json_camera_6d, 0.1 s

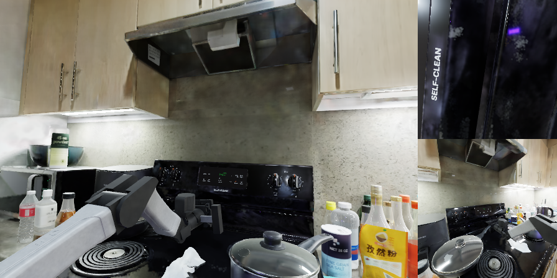R -37 291 874, 46 5 89, 10 99 -10, 59. Camera 317, 3 -100 8
{"arm": {"position": [-0.037, 0.291, 0.874], "rotation": [0.883, -0.136, -0.449, 0.099, 0.990, -0.105], "gripper": 0.059}}

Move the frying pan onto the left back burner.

{"arm": {"position": [-0.042, 0.294, 0.874], "rotation": [0.891, -0.131, -0.435, 0.096, 0.990, -0.101], "gripper": 0.059}}
